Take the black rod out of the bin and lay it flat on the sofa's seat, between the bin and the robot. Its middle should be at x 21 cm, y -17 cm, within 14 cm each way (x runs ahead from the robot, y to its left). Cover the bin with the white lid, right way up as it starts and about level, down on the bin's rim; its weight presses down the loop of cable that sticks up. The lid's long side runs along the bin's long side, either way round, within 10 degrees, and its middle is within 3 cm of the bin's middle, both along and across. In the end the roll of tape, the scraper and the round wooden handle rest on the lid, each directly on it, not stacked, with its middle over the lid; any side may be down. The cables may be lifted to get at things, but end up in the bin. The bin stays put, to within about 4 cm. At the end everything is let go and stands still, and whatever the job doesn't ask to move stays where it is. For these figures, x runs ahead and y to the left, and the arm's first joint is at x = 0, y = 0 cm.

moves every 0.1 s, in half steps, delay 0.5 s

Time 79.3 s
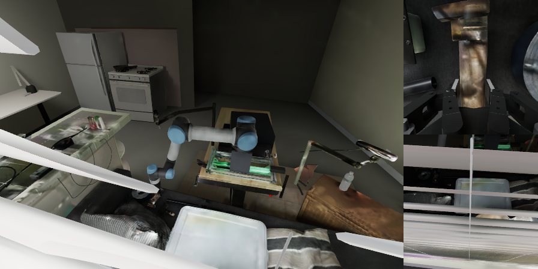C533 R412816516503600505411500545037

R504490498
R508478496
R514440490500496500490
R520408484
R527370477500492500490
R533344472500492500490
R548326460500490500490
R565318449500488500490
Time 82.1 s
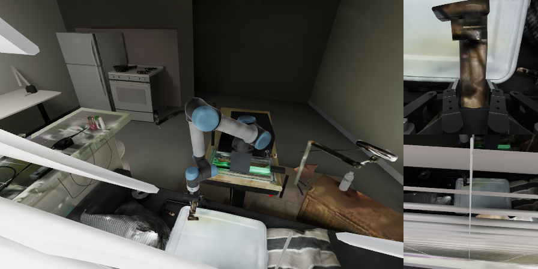C533 R493770457503600506401502514037

R692508368498482499490
R674514377500484500490
R641544402500488500490
R614572422500492500490
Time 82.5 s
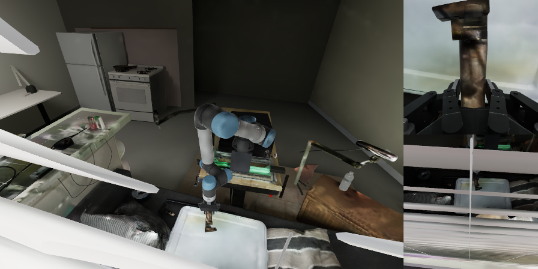C533 R517770439503600506400502506037

R580588447
R555594467
R534586481
R521576490
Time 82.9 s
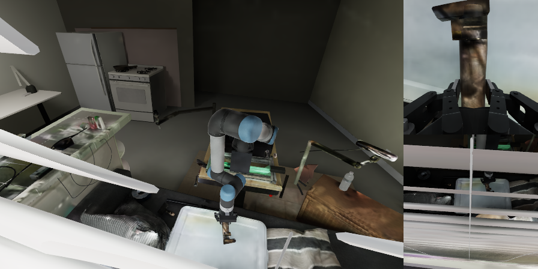C533 R540771423503600506400503498037

R512554496
R507538497
R504524501
R503516499
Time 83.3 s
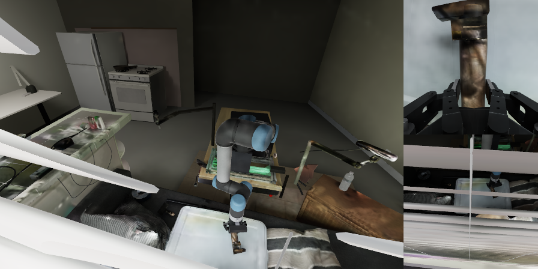C533 R551780415502600506400503496037

R503508499500500500518
R503504499500500500518
R504502501500500500518
R503502502501500498518
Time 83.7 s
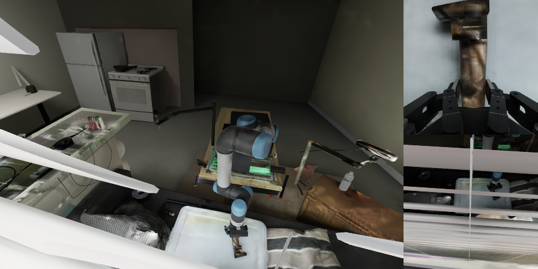C533 R553786415502600506400503496037

R502502501501500498512
hold
hold
hold
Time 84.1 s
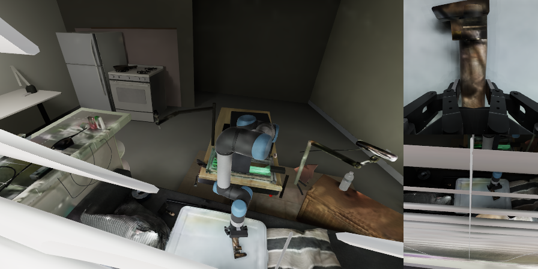C533 R553787414502600506400503496039

hold
R500486500
R500472500
R493436503499502502500
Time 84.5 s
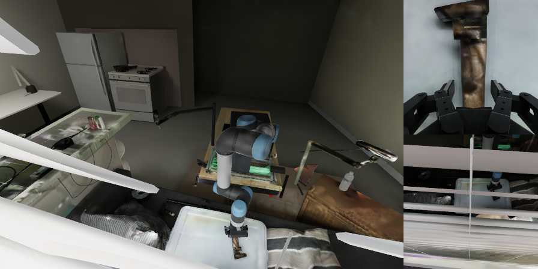C533 R553787415503600506400503496054

R487406508499506502500
R460404524499520502500
R435410541501534503500
R392438566501556503500
R357462586502574504500
